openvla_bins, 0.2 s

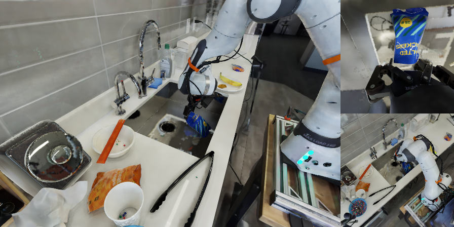R 116 11 1022, -14 76 64, -53 49 -70, 88. Camera 677, 6 -80 -60

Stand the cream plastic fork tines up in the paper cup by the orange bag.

120 116 105 123 145 137 243
